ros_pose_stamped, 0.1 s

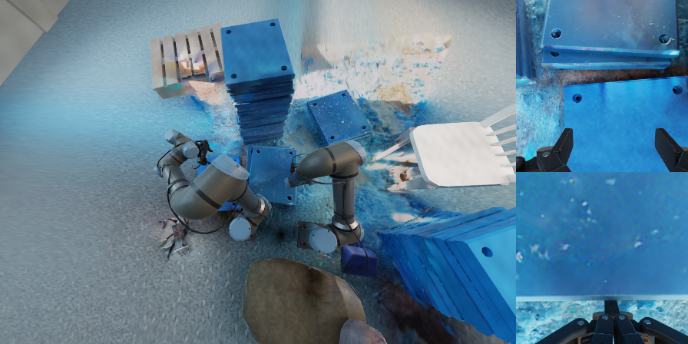R 464 -161 79, 0 -1 -100, 100 2 0, 1. L 426 501 395, 3 -34 -94, -100 -9 0, 88. Camera 75 74 1317, 29 9 -95, 12 -99 -6
right_pose: {position: {x: 0.4644, y: -0.1612, z: 0.0793}, orientation: {x: 0.699, y: 0.715, z: -0.002, w: 0.003}}
right_gripper: {position: 0.0006}
left_pose: {position: {x: 0.4256, y: 0.5012, z: 0.3951}, orientation: {x: 0.727, y: -0.664, z: 0.126, w: 0.118}}
left_gripper: {position: 0.0876}

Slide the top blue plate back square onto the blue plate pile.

right_pose: {position: {x: 0.4621, y: -0.1573, z: 0.0792}, orientation: {x: 0.700, y: 0.714, z: -0.002, w: 0.002}}
right_gripper: {position: 0.0000}
left_pose: {position: {x: 0.4257, y: 0.5010, z: 0.3952}, orientation: {x: 0.727, y: -0.665, z: 0.126, w: 0.118}}
